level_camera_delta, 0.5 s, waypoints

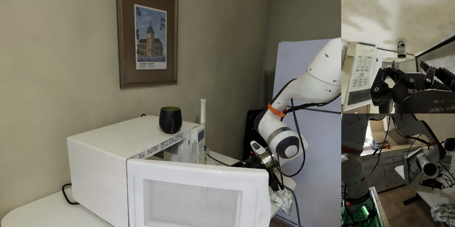R 228 473 798, -83 56 4, -6 -2 -100, 88. Camera 602, 0 22 98, 100 -1 0

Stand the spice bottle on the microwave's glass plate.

R497510514502499510500
